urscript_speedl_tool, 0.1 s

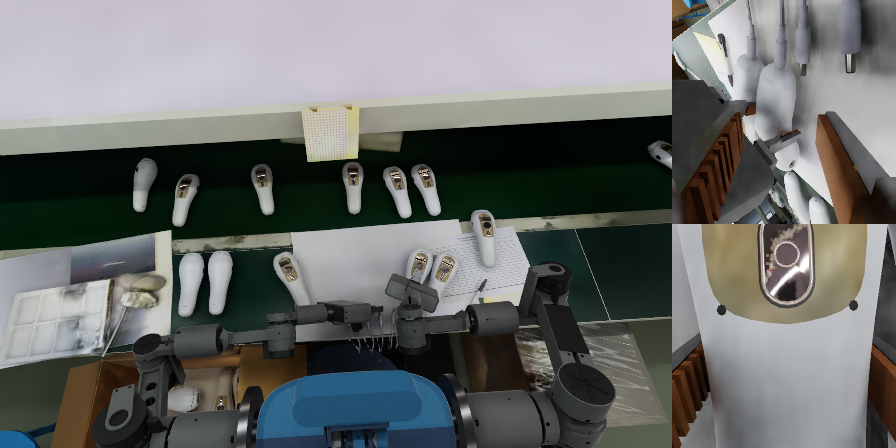R 208 1094 355, 21 85 49, 92 1 -40, 51. L 86 1047 269, 82 53 20, -57 77 29, 30. Camera 1124, -2 89 46, 100 2 0

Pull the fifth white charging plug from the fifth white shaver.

speedl(in_tool([0.033, -0.002, -0.056, 0.00, 0.00, 0.00]), a=5) # right
rq_move(218) # right
speedl(in_tool([0.000, 0.000, 0.000, 0.00, 0.00, 0.00]), a=5) # left
rq_move(143) # left
